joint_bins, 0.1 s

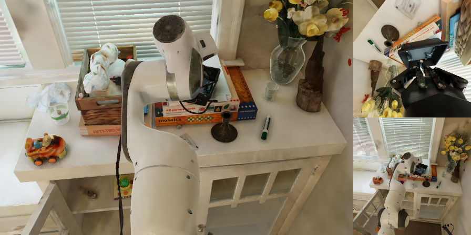R joints -3 30 -24 -57 0 122 26, 778 -307 604, 48 -38 -79, 69 72 8, 14. Camera 84 -11 1170, 67 -23 -71, -33 -94 0

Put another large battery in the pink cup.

132 123 127 122 127 125 143 0
